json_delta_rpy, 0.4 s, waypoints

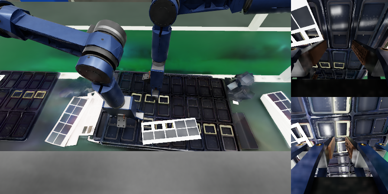R 350 -37 88, 0 0 -100, 99 -16 0, 25. L 247 68 69, 16 -7 -98, 12 99 -5, 57. Base. Head 0 57. Camera 22 2 570, 55 1 -84, 0 -100 -1

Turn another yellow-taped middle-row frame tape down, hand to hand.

{"right": {"position": {"x": 1.4, "y": 61.7, "z": -8.4}, "rotation": {"roll": 0.0, "pitch": -0.2, "yaw": 0.0}, "grip": 0.35}, "left": {"position": {"x": 15.7, "y": 29.4, "z": 37.7}, "rotation": {"roll": -24.5, "pitch": 11.8, "yaw": -4.3}, "grip": 0.87}, "head": {"pan": 0.0, "tilt": -0.1}}
